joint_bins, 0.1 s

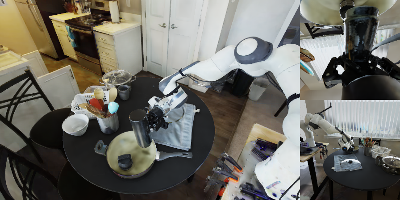R joints -44 69 43 -101 49 114 -136, 580 208 205, -3 100 -1, -99 -2 14, 87. Camera 204 552 830, 50 -58 -65, -76 -65 -1

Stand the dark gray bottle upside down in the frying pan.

130 135 126 134 126 127 126 134
